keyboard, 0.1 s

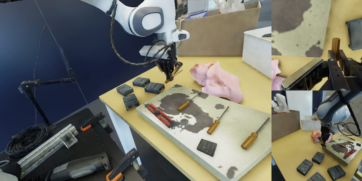R 99 296 574, 1 100 3, -65 -2 76, 13. Camera 377, -11 49 86, 97 22 0

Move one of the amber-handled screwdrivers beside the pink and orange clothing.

> d5 f4 w9 e1 x13
